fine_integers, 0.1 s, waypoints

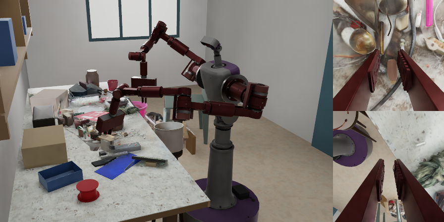R 407 -281 120, 1 0 -100, 82 -57 1, 13. L 711 -19 21, 19 -32 -93, -86 -51 0, 23. Camera 962 1676 790, -32 -88 -34, -94 34 0
40687,-28055,12012,27799,14570,101,1266,71056,-1855,2089,25325,-14416,4947,2270

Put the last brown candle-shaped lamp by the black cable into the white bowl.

40676,-28076,11981,27819,14554,114,1312,71140,-1943,1874,25310,-14393,4954,602
